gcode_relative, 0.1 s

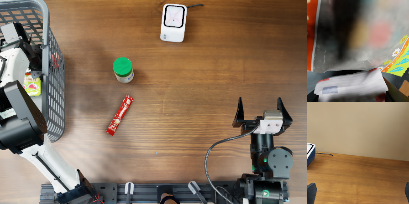R 244 -272 200, 100 -8 1, -8 -98 17, 101. L 449 410 50, 34 2 -94, 90 27 33, 46. Camera 30 29 904, 30 0 -95, -2 -100 -1

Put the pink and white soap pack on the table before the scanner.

T2 G91 G1 X-3.3 Y4.8 Z16.3 A0.2 B-0.2 C-0.4 S41.6
